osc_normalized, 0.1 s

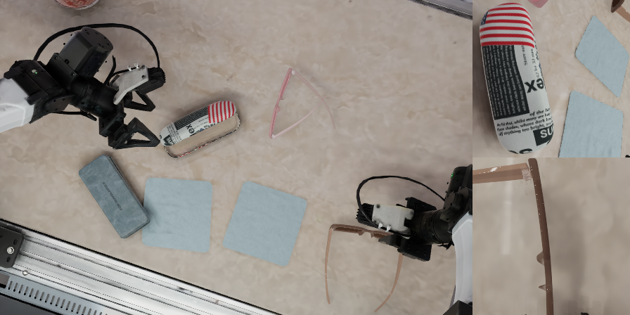R 261 -367 47, -20 39 -90, 98 7 -18, 31. L 308 119 122, -2 -78 -63, -72 -43 55, 86. Camera 165 -94 1125, 13 4 -99, 31 -95 0

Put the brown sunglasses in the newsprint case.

[0.000, 0.000, 0.000, 0.000, 0.000, 0.000, 0.34, -0.078, 0.020, 0.007, 0.091, -0.097, -0.159, -0.94]
